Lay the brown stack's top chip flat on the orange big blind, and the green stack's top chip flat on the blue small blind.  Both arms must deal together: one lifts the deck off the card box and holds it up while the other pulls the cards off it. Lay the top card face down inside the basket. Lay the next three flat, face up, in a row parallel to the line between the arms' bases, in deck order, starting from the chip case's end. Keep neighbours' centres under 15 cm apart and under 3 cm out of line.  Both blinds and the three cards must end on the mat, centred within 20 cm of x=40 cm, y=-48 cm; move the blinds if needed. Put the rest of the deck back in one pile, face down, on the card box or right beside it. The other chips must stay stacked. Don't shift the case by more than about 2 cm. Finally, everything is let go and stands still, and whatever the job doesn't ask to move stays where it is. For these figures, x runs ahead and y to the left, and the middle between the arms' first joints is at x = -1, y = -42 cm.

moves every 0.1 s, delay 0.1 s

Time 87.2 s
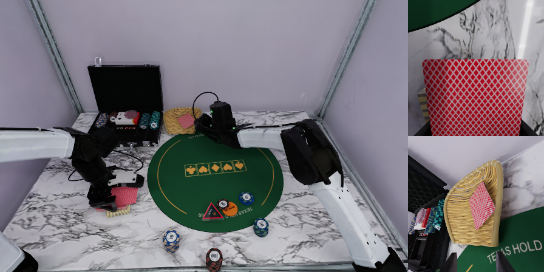C540 R496641432451541577573568511035 L434654351517599501511499401067

R493493475493487511500 L499493500500500501495
R490483469492484516500 L501487504500500501494
R489474468492482520500 L504480508501500500494
R488471468492481522500 L511475520501501500505
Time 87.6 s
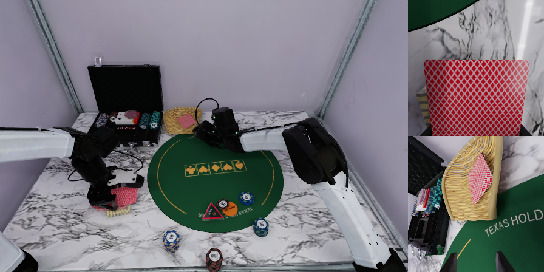C540 R494645422438544565566575512035 L434653351517599500512498401062

R488474467491480522500 L517473531
R487478465491480521500 L522477538500502500500
R487481464490480521500 L524484537498503501500
R489482472493484516500 L518491524497503502500
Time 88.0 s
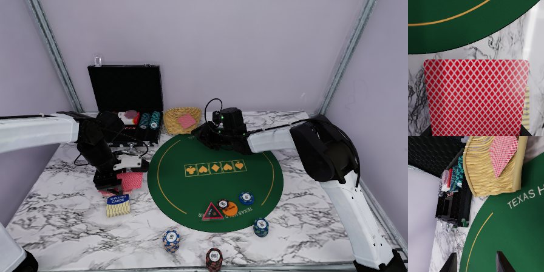C540 R492642413421537548549586514035 L439646363518598504511502401062

R490480473493484516500 L519490523497503502500
R491478472493484517500 L521488524498504502500
R494480477494487514500 L518489521498504501500
R494481474493486515500 L520489525499504501500
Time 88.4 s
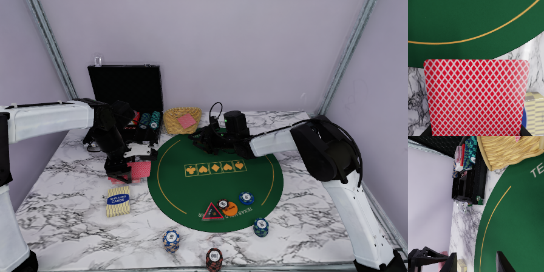C540 R489640405411530534536593512035 L445643372518598503510502400062

R493480472493484516500 L520489524498504502500
R495482476494487514500 L518490520498504502500
R495483475494486514500 L519491521498504501500
R496485477494487513500 L515492515498504502500
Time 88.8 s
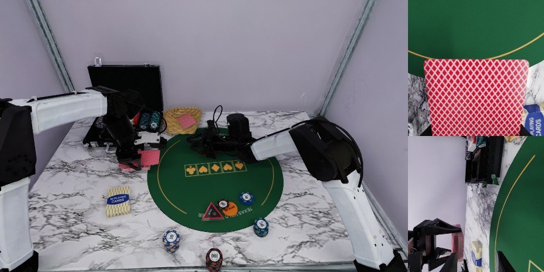C540 R487637399405522523524597509035 L449641379518598503508502400062

R496488477494487512500 L515491516497503502500
R498493482495490509500 L513493512498503501500
R498497482494490508500 L510496505498503502500
R498502482494490507500 L508498501497503502500
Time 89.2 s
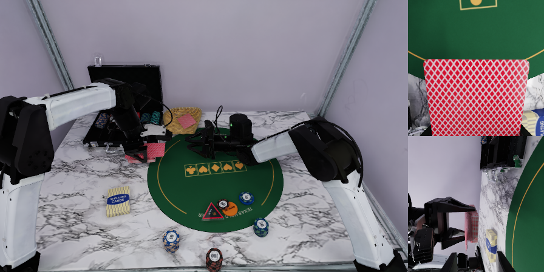C540 R486632394401512512513599508035 L452638385518598503507502400062

R498505482493490507500 L508497501498503501500
R498509484493491506500 L508497503499503501500
R498514485493492504500 L508498502
R498519489493494502500 L507498502
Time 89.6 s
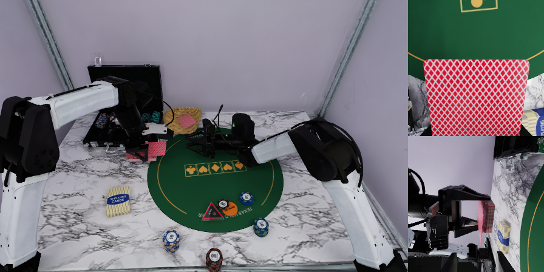C540 R486627390400503504503600506035 L453638386517598501506500400062

R499521489492495501500 L507499501
R499521490492495501500 L506500499
R499521490493495501500 L506499499
R498522492493496500500 L506499499
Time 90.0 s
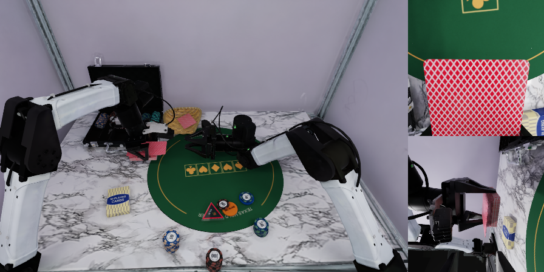C540 R486626388400499500499600504035 L454638387517598501506500400062

R498523494494497499500 L506499499
R498522495494498498500 L505500499
R498522496495498498500 L503500499
R498523496495499498500
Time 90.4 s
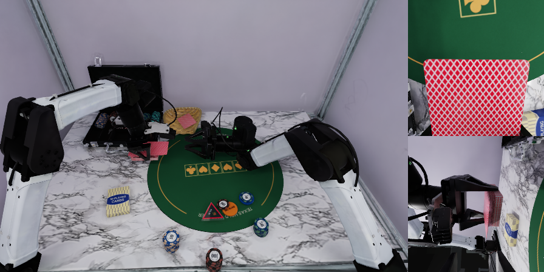C540 R486627387400498498498600503035 L455638386517599500504500400062

R498521497496499498500
R499515497497499498500
R499505498
R500498499
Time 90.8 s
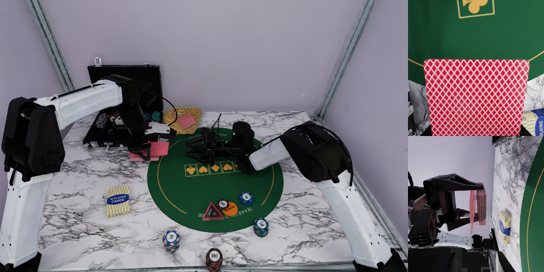C540 R486633386400500497500600498035 L455638386517599500503499400062

R500497500
R500497500
R500497500
R500497500
R500497500
R500497500
R500497500
R500497500
R500497500
R500497500
R500497500
R500497500
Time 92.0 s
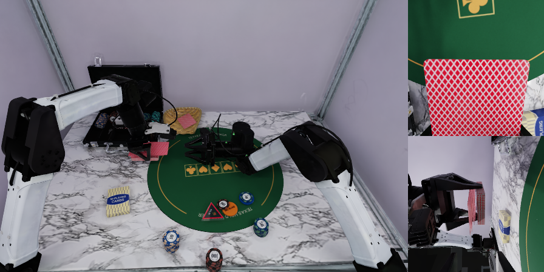C540 R486633386400500497501600498035 L455638386517599500503499400062

R500497500
R500496500
R500497500
R500497500
R496496500
R493496500
R486495500
R480494501
R475492503
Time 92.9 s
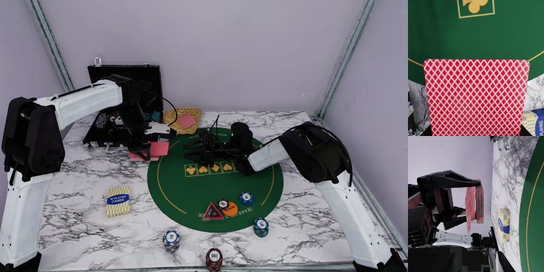C540 R483633384400501495501600497035 L455638386517599500503500400063

R474493505
R481500508500503500500
R484508509498504499500
R486512511498504499500
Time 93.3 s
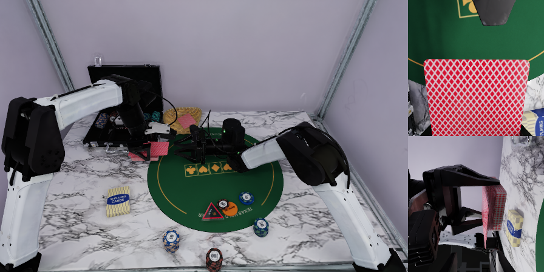C540 R477627382400499493499600500035 L455638386517599500503500400063

R486513511498504499500
R486515510498504499500
R487518508497503498500
R488518509497503498500
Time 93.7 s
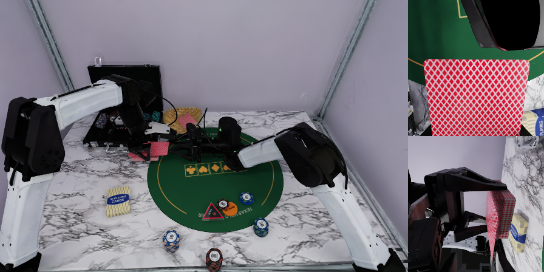C540 R473626383400499494499600501035 L455638386517599500503500400063

R490517510497503498500
R493515510498503499500
R495513509498503499500
R496513509498503499495
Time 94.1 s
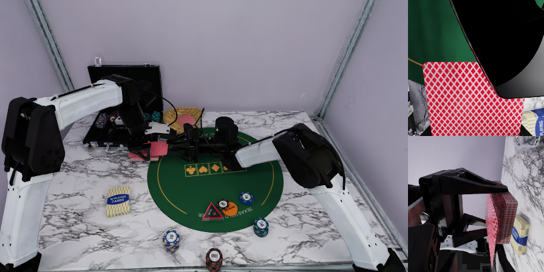C540 R472626383400499494499600500035 L455638386517599500503500400063

R496514509498503499495
R496513509498503499495
R496513509498503499495
R496513509498503499495
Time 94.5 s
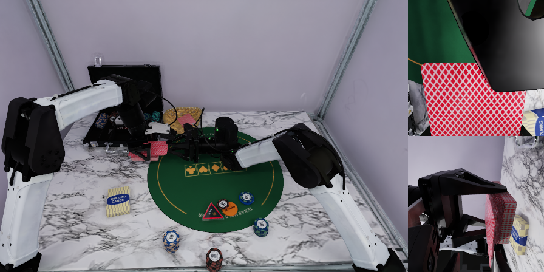C540 R472627383400500494500600500029 L455638386517599500503500400063

R496513508499503499495
R497512507499503499495
R498511504498502499495
R499506502499501499495
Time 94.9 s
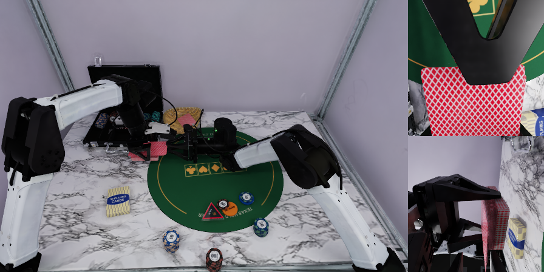C540 R471629385400500496500600499023 L455638386517599500503500400063

R500500501500500500495
R500497500501500501495
R500496500501500501495
R501497500501500501495
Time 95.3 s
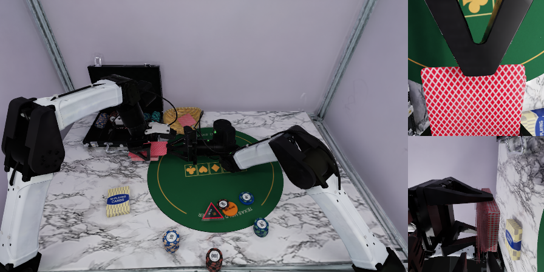C540 R471630385400501497501600498016 L455638386517599500503500400063

R501497499501500501495
R500497499501499501495
R500497499501500501495
R501498499500500501495
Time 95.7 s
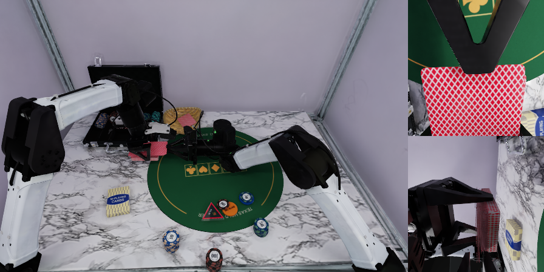C540 R471630385400501497501600498008 L455638386517599500503500400063

R501498499500500501495
R500498500500500500495
R500500500
hold
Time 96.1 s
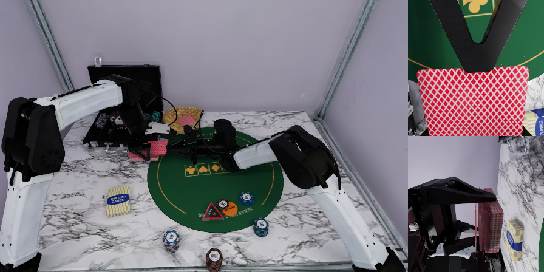C540 R471630385400500497500600499000 L455638386517599500503500400063

hold
hold
R501500500499500500508
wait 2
R500500500
R503501500
R505500500
R508501500
R510502500
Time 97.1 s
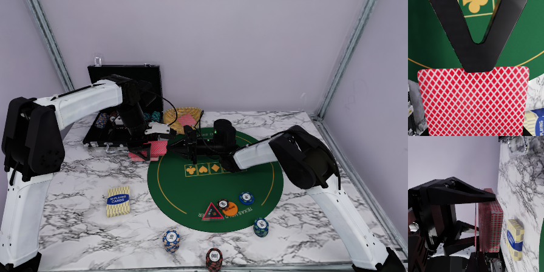C540 R471630385400500497500600498000 L455638386517599500503500400063

R509501499
R506498498
R506498499
R505497499
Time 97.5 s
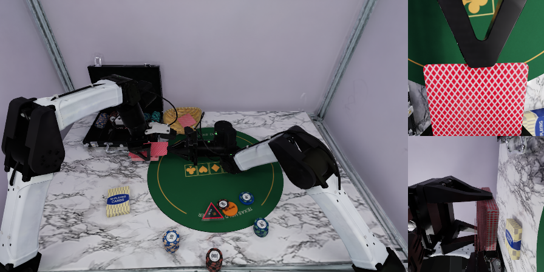C540 R471631385400500497500600498000 L455638386517599500503500400063

R505498499500499499522
R505497500500499499522
R504495500500499500515
R502492501
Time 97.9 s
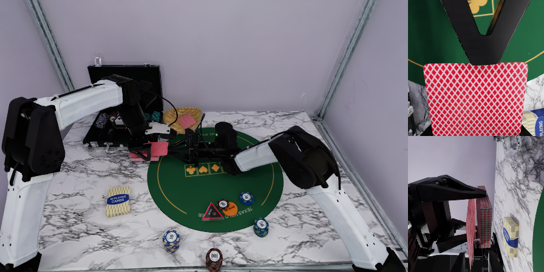C540 R472633384400501497501600497021 L456638386517599500503500400063

R501491501
R499492500
R496495499
R493497500
